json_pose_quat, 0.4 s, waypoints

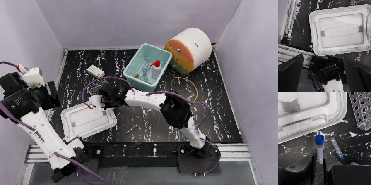R 267 167 81, 27 50 -82, 89 18 41, 11. L 139 378 327, 61 18 -77, 28 -96 0, 67. Camera -179 -1 949, 50 1 -86, 0 -100 -1
{"right": {"position": [0.267, 0.167, 0.081], "rotation": [0.040, -0.567, -0.768, -0.295], "gripper": 0.011}, "left": {"position": [0.139, 0.378, 0.327], "rotation": [0.047, -0.932, -0.134, -0.333], "gripper": 0.067}}

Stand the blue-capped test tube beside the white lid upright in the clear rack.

{"right": {"position": [0.288, 0.208, 0.127], "rotation": [0.103, -0.631, -0.632, -0.439], "gripper": 0.000}, "left": {"gripper": 0.068}}
